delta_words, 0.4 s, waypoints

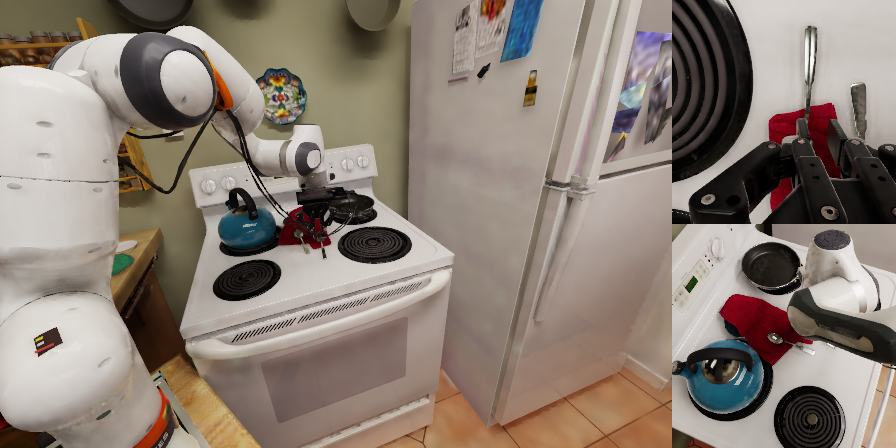R -93 412 805, -2 100 0, -98 -2 -19, 21. Camera 462, -4 43 90, 100 9 0

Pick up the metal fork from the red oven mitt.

R right 5 down 27 near 1 tipnear 1 cw 1 tipright 1 open 1
